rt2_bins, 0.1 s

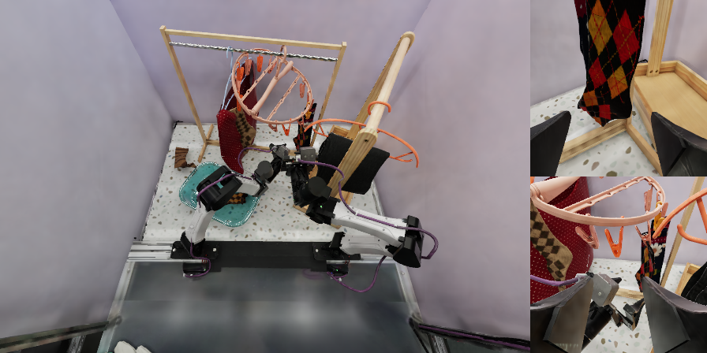R 270 -95 379, 98 8 15, 8 -100 2, 51. L 419 -118 187, 75 -62 22, -63 -77 0, 86. Camera -169 8 973, 49 0 -87, 1 -100 1

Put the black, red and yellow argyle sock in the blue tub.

0 128 128 128 128 128 128 105 130 126 126 128 129 144 62
